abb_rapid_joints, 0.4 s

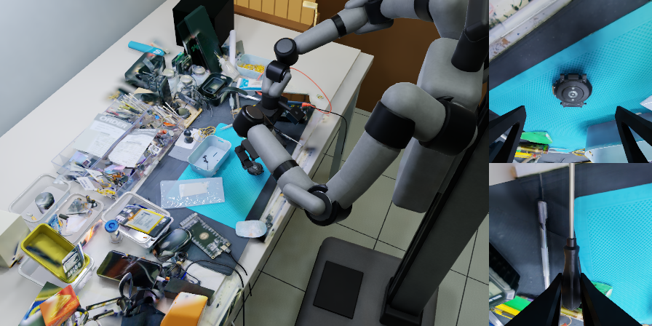R joints -50 39 -64 -86 -44 -35 -64, 435 -113 44, 0 1 -100, 23 97 1, 18. L joints -20 22 -30 -105 -84 -88 -65, 415 41 53, 17 -12 -98, 55 84 -1, 89. Camera 117 905 1068, 24 -62 -75, -93 -37 1
T_ROB_R: MoveAbsJ [-50.3,38.7,-64.3,-86.2,-43.6,-34.6,-64.1], vmax, fine, tool0;
T_ROB_R: g_MoveTo 17.7;
T_ROB_L: MoveAbsJ [-20.3,22.0,-29.9,-105.1,-84.1,-87.9,-65.5], vmax, fine, tool0;
T_ROB_L: g_MoveTo 89.2;

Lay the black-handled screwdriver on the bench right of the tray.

T_ROB_R: MoveAbsJ [-49.8,38.2,-64.3,-85.3,-44.5,-34.7,-63.4], vmax, fine, tool0;
T_ROB_R: g_MoveTo 4.2;
T_ROB_L: MoveAbsJ [-18.3,19.7,-28.8,-104.6,-92.7,-89.4,-59.7], vmax, fine, tool0;
T_ROB_L: g_MoveTo 62.1;
